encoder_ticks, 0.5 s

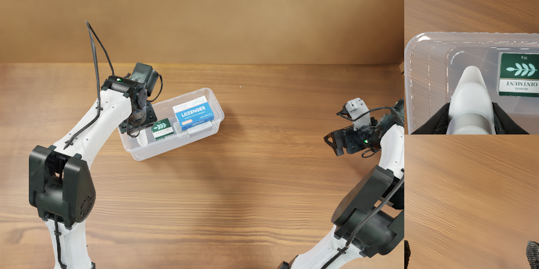R joints -36 111 88 -49 -29 -54, 393 -445 126, 50 23 -83, 38 -93 -2, 91. L joints -20 118 103 -64 -12 -41, 428 143 115, 22 14 -96, 41 -91 -4, 31. Camera -17 -37 903, 47 -1 -88, 0 -100 1
1635,3312,3053,1488,1718,1435,91,1824,3392,3220,1320,1915,1586,31

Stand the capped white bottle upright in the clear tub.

1635,3312,3053,1488,1718,1435,92,1821,3371,3146,1387,1919,1597,26
